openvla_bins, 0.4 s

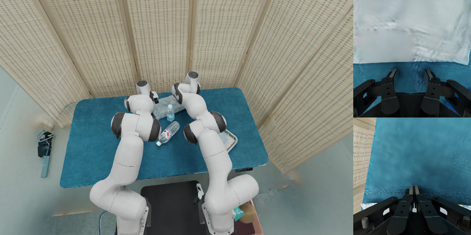R 70 -155 1532, -12 39 91, 43 85 -31, 1. L -216 -40 1459, 1 54 84, 43 76 -49, 45. Camera 1217, 1 -55 -84

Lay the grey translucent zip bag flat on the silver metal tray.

125 127 122 128 128 128 0 132 123 124 128 128 128 135
